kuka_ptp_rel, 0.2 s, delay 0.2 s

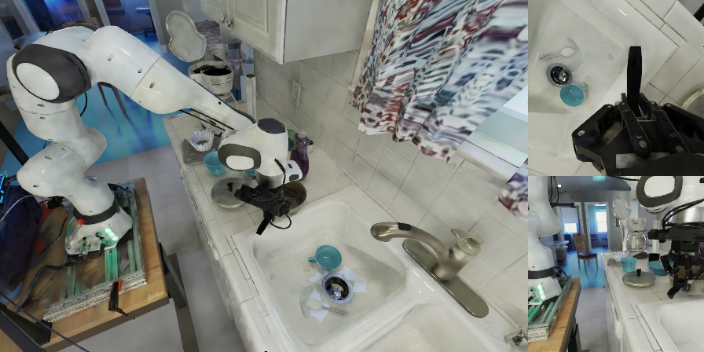R joints -36 17 7 -118 -3 136 -63, 515 -289 74, 1 -2 -100, -60 80 -2, 22. Camera 276 -752 739, 31 66 -68, 91 -42 0

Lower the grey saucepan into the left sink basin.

PTP_REL {A1 -1.05, A2 2.15, A3 -0.31, A4 3.08, A5 -0.30, A6 -1.03, A7 -3.47}
GRIP(0.0)
